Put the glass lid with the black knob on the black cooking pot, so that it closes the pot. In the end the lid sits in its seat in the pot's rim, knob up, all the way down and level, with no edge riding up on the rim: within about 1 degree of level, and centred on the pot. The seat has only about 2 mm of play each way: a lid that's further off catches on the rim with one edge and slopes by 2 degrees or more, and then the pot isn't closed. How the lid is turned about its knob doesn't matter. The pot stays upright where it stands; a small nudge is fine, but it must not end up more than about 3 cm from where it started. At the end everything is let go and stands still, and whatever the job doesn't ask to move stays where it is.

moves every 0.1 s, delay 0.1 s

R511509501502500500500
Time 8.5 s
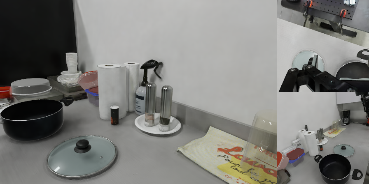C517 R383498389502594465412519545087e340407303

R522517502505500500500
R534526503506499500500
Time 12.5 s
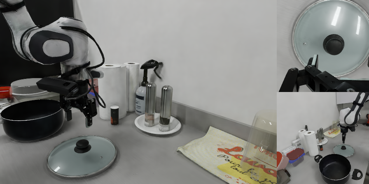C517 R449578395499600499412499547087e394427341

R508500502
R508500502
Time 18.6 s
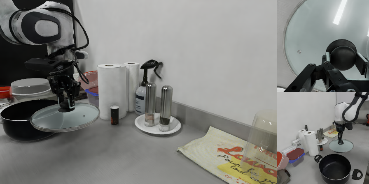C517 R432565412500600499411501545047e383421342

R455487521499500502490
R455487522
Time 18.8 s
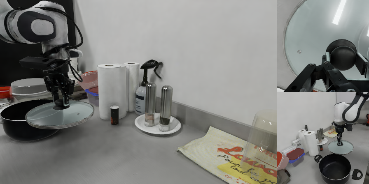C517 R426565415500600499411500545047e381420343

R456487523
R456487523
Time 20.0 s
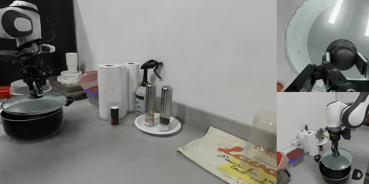C517 R393563435498600499411499545047e372421350

R487495513
R489495512
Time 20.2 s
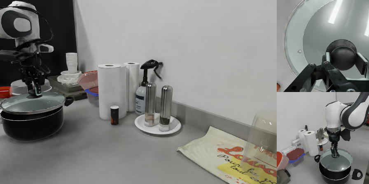C517 R390563437498600499411499545047e372421351

R491495510
R491495509
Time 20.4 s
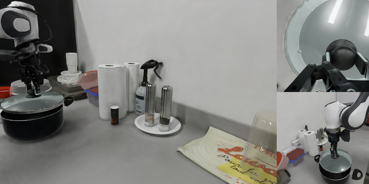C517 R389563438498600499411499545047e371421351

R491495509
R491495509
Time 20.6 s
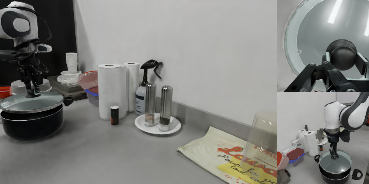C517 R388563439498600499411499545047e371422352

R493495507
R495494506
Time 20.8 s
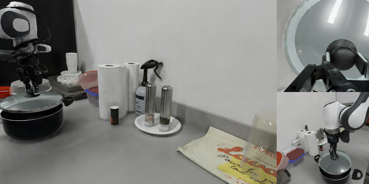C517 R387563440498600499411499545047e371422352

R497494504
R499494503
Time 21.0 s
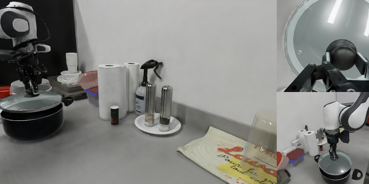C517 R386563440498600499411499545047e371422353

R499494503
R499494503
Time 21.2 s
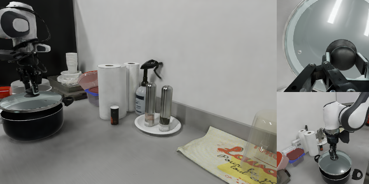C517 R386563440498600498411499545047e371422353

R499495503
R499497502
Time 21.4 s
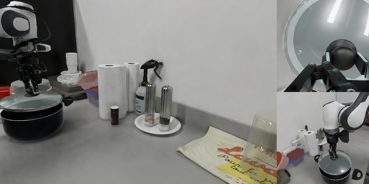C517 R386562441498600498411499545047e371422353

hold
hold
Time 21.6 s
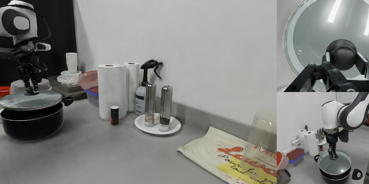C517 R386562441498600497411499545047e370422353

hold
hold
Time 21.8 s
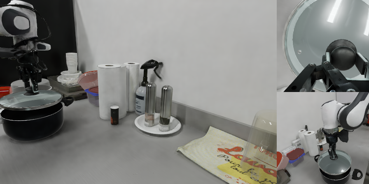C517 R386562441498600497411499545047e371422353

hold
hold
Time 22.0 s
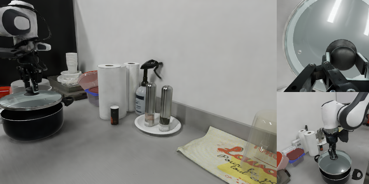C517 R386562441497600497411499545047e371422353

hold
hold
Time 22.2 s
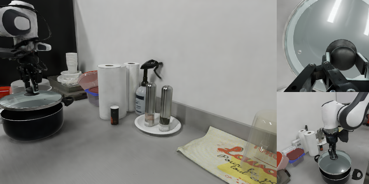C517 R386562441497600497411499545047e371422353

R499505499
R498510498
R498515498
R498519499
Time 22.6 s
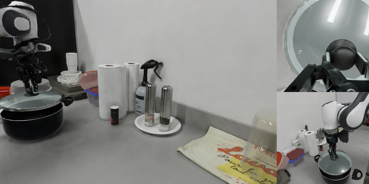C517 R386563440497600496411499545047e371423353

R498518501
R499516503
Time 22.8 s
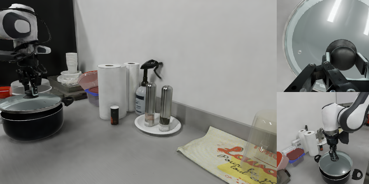C517 R385565440497600495411499545047e372423354

R501513504
R502510505
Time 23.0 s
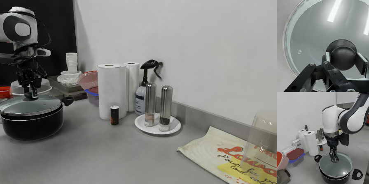C517 R385568439497600495411499545047e372425355

R503508506
R504507507
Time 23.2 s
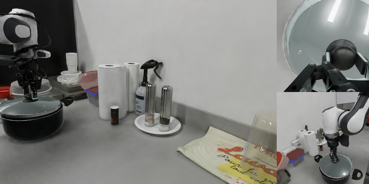C517 R384569439496600495411499545047e373425356

R505507508
R505508508
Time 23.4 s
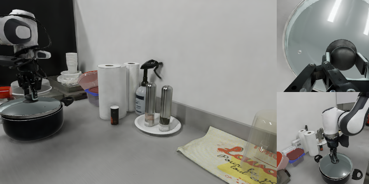C517 R385570440496600495411499545047e373426357

R505508508
R505509508
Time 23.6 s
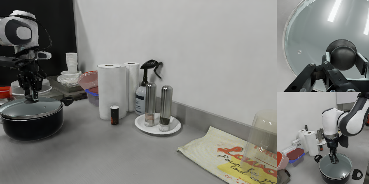C517 R385570440496600495411499545047e373426357

R504508507503501498490
R503508506503501498490
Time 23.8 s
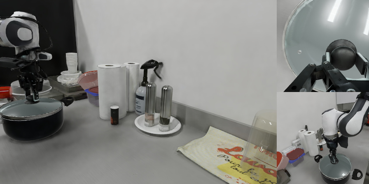C517 R385571441496600495411499545047e374427358

R502508504504501498490
R502508503505500497490
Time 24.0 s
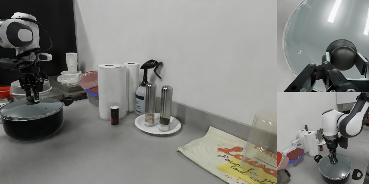C517 R385572441497600496411499545047e374427358

R502507502504500498490
R501506499503500498490
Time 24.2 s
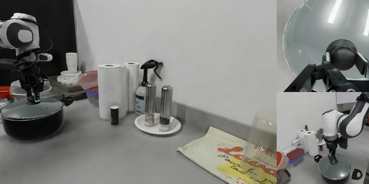C517 R386572442497600497411499545047e374428359

R500505499503501498490
R500505499503501498490
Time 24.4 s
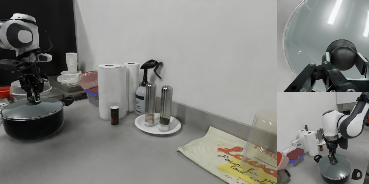C517 R386573442498600498411499545047e374428359

R500504499
R500503499
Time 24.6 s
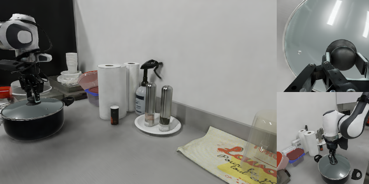C517 R386573442498600498411499545047e373428359

R500503498
R500502498
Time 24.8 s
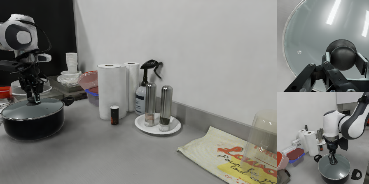C517 R386573442499600500411499546047e373428359

R500502498
R500502498
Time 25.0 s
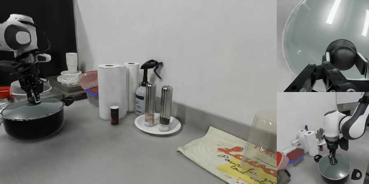C517 R386573442499600500411499546047e373427359

R500502498
R500502498
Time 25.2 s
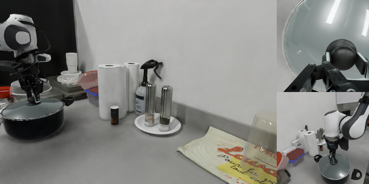C517 R386573442500600501411499546047e373427359

R500502498
R500502498
R500502498
R500502498499500501519
R500502498499500501519
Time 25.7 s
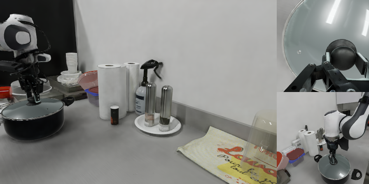C517 R386573442500600501411499546047e373427359

R500502498499500501519
R500501499499500501512
